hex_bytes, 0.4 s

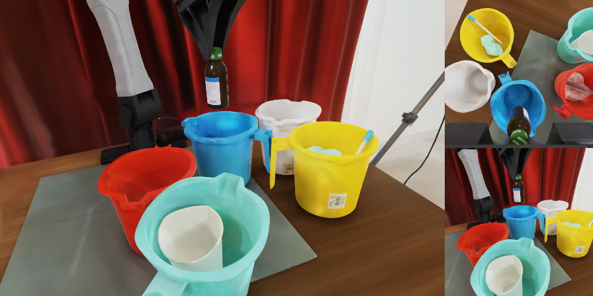R -21 69 471, 22 95 -23, -75 1 -67, 19. Camera 310, -3 45 89, 100 7 0

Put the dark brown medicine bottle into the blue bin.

808802805800800800FFF
